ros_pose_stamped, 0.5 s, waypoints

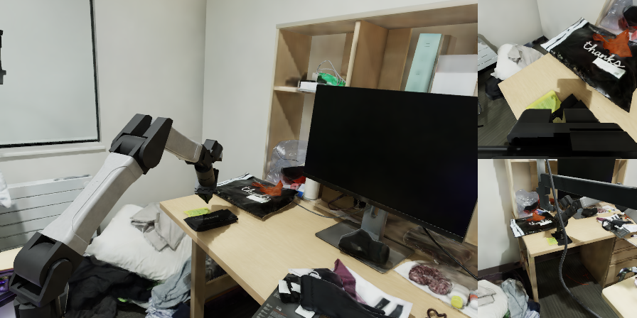R 450 413 73, 35 60 -72, 87 -49 1, 0. Camera 107 -491 509, 44 86 -27, 90 -44 7
pose: {position: {x: 0.4504, y: 0.4130, z: 0.0727}, orientation: {x: -0.800, y: -0.469, z: -0.326, w: 0.183}}
gripper: {position: 0.0000}

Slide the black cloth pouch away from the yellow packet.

pose: {position: {x: 0.4548, y: 0.4220, z: 0.0307}, orientation: {x: -0.815, y: -0.452, z: -0.320, w: 0.174}}
